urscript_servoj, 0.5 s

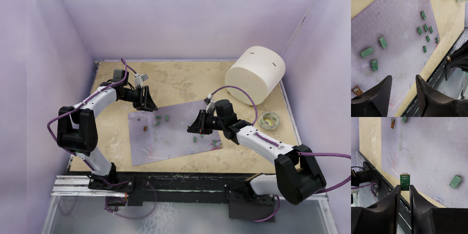R joints 31 79 40 -1 -31 39, 239 -38 124, 30 78 -55, 26 -62 -74, 13. L joints -5 97 67 -33 47 -8, 336 149 130, 23 -76 -61, -25 -65 72, 36. Camera -139 -23 915, 48 7 -87, 8 -100 -3
servoj([0.5415, 1.3709, 0.7049, -0.0192, -0.5336, 0.6784]) # right
rq_move(218) # right
servoj([-0.0795, 1.6935, 1.1702, -0.5757, 0.8277, -0.1448]) # left
rq_move(151) # left

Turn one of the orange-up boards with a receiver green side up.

servoj([0.8000, 1.4282, 0.8188, -0.3831, -0.0503, 0.5609]) # right
rq_move(255) # right
servoj([-0.0737, 1.7926, 1.2816, -0.8051, 0.3739, 0.1055]) # left
rq_move(149) # left
